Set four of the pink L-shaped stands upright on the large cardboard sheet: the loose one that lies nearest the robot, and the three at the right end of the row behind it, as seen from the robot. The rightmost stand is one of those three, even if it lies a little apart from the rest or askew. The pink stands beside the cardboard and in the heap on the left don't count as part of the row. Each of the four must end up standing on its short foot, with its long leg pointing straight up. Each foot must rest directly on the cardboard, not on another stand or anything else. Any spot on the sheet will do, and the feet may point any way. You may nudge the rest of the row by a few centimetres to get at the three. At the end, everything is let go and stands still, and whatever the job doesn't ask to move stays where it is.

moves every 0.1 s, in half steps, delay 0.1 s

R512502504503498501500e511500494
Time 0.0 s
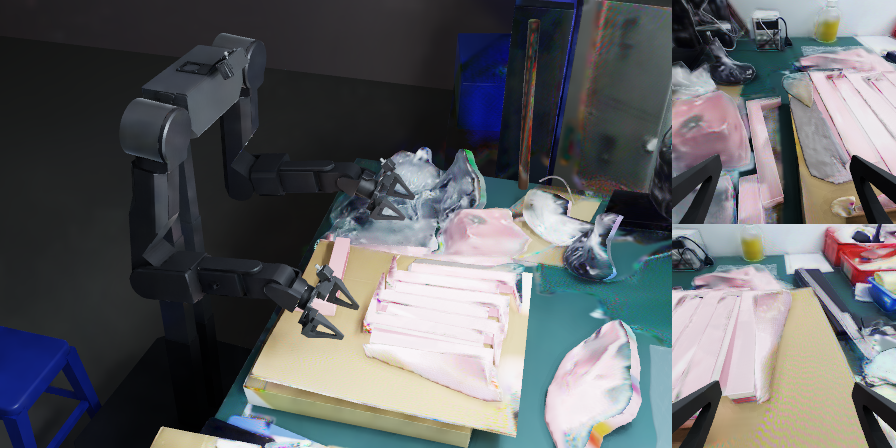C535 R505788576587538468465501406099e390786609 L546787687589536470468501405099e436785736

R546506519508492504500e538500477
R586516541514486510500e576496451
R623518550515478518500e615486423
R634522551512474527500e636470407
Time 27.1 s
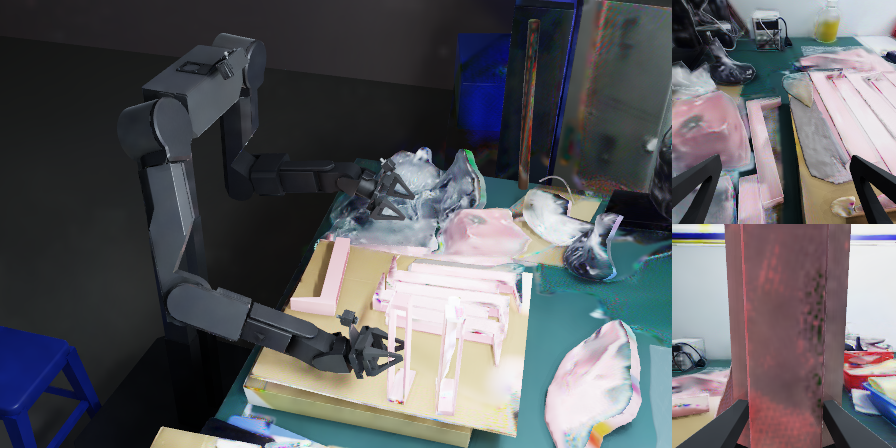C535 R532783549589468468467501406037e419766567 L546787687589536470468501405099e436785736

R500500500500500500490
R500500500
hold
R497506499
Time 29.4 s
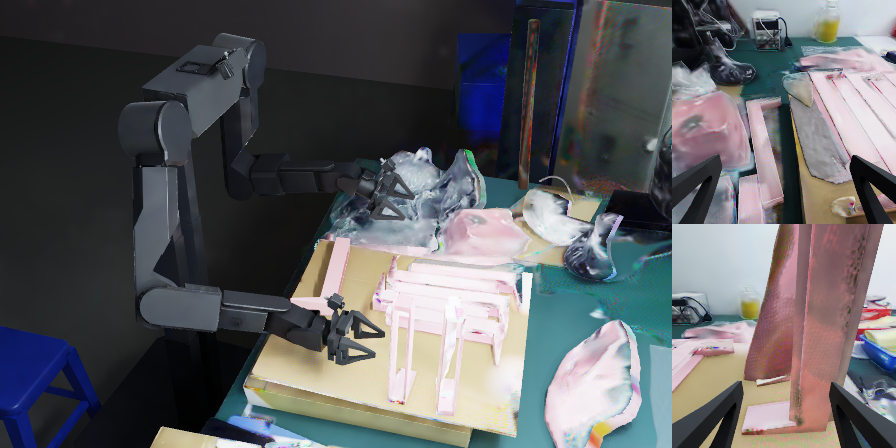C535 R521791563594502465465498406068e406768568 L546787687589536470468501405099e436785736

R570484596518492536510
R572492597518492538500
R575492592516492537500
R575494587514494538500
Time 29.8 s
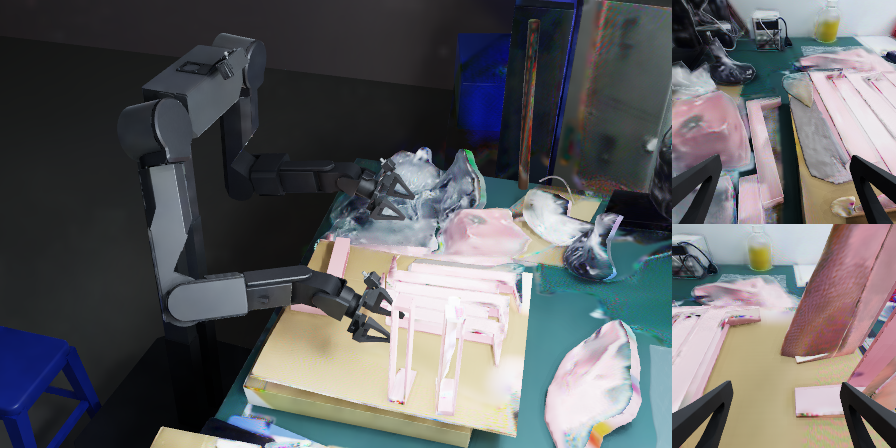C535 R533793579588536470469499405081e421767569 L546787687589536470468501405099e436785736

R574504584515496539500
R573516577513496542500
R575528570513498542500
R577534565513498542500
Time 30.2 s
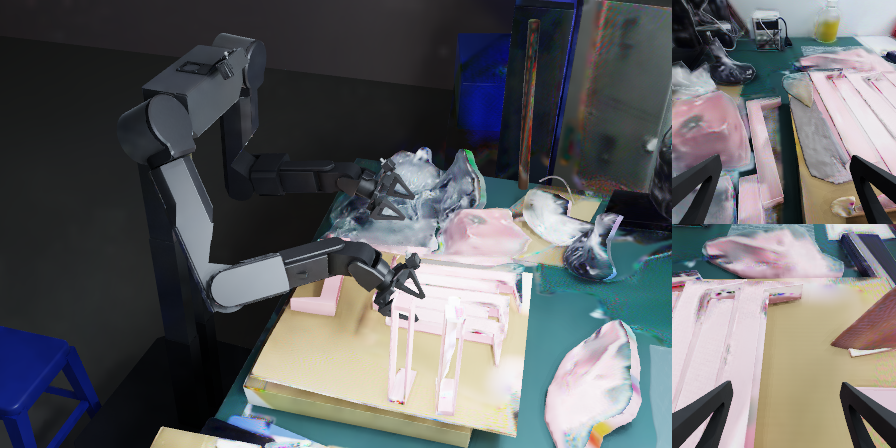C535 R547794595574564479472500404081e442762576 L546787687589536470468501405099e436785736

R558550547507500531500
R537562525503502518500
R510566503502502512500
R494562496501504508500
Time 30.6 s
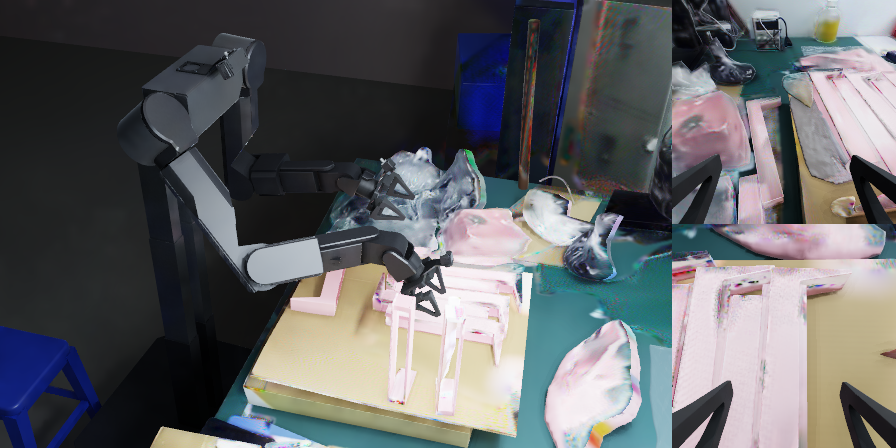C535 R558800603563576483474500404081e458756585 L546787687589536470468501405099e436785736

R496532500
R496518512
R499506515
R499504513
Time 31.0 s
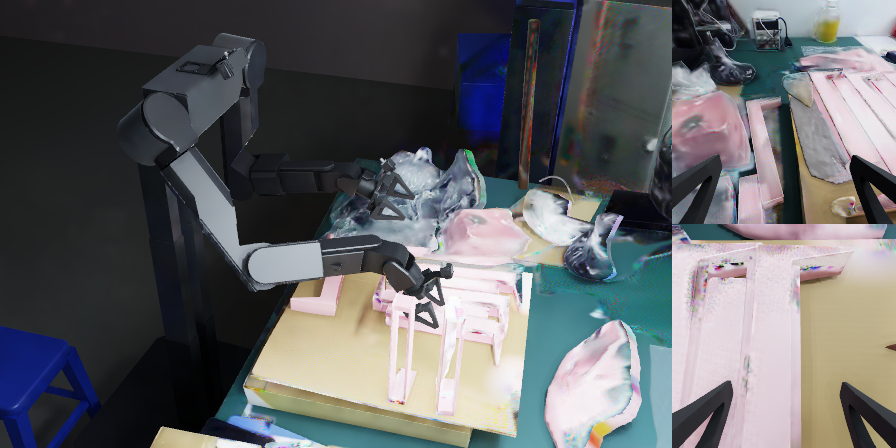C535 R558806601561577481472499404081e458757586 L546787687589536470468501405099e436785736

R498506511
R499506509
R500504504
hold
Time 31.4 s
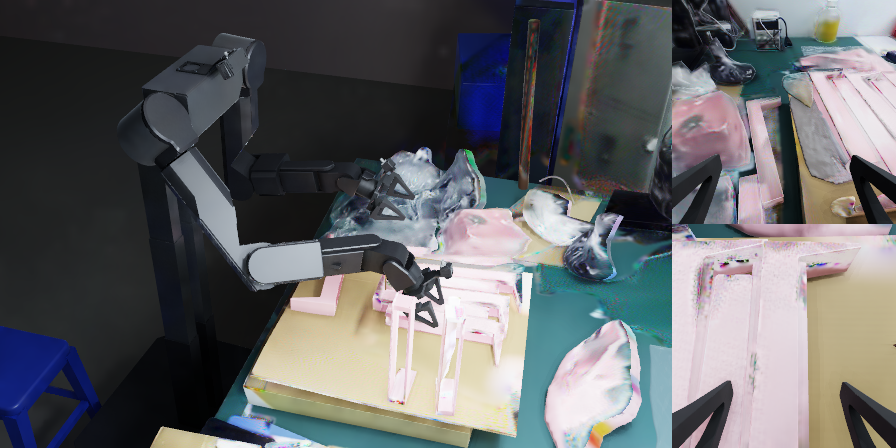C535 R558806603561577483473500404081e458757587 L546787687589536470468501405099e436785736

hold
hold
R498502501500500500479
R498502501500500500479
R494506502501500502488
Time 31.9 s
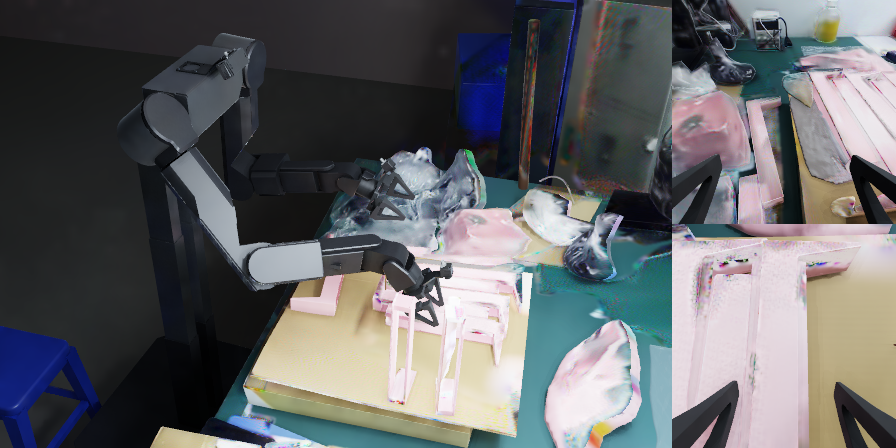C535 R558807603561577483472500404065e458757587 L546787687589536470468501405099e436785736

R492510503
R491512503
R491512503
R492510503501498502500
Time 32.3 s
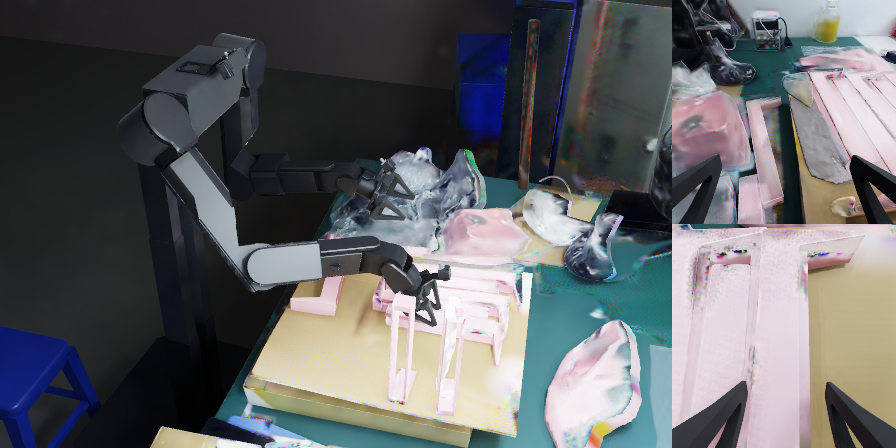C535 R556809604560578483472500404058e457758587 L546787687589536470468501405099e436785736

R492508503
R492508501501500502500
R490514502
R491516499501500502493
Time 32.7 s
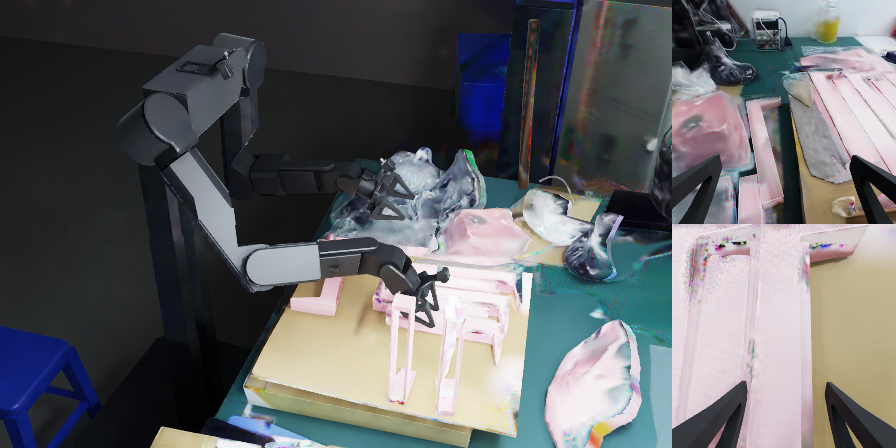C535 R555810604560578483472501404058e457759587 L546787687589536470468501405099e436785736

R490518497499500503493
R491522493499500503486
R495520491499500503490
R493520488499500503495
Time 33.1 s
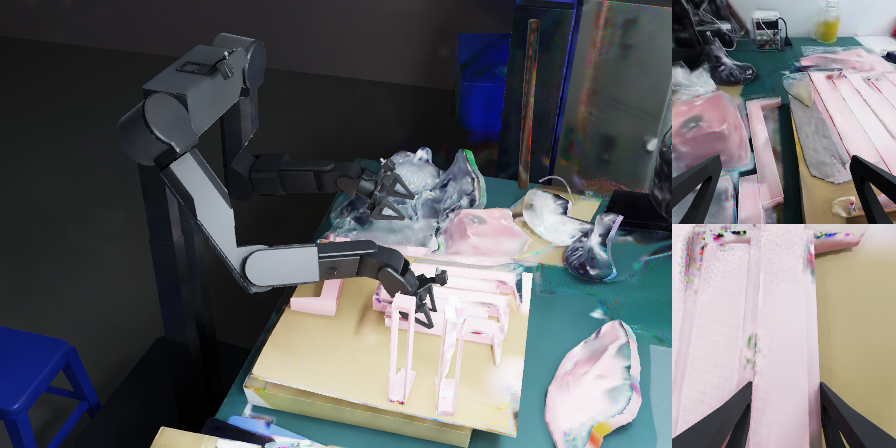C535 R555812604560579484473501404044e456760588 L546787687589536470468501405099e436785736

R493520488
R493518488
R494514489
R495510491
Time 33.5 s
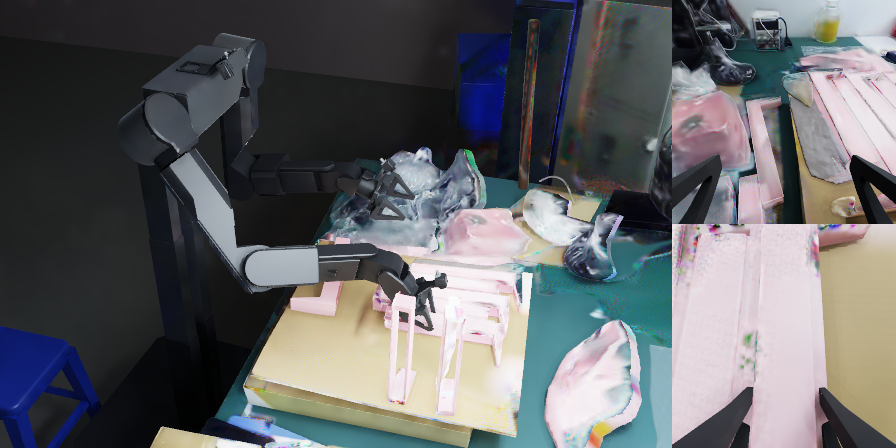C535 R555814604560579485474501403042e456760588 L546787687589536470468501405099e436785736

R495508491
R495508491
R495508491
R495506491
R497504492
R497502492
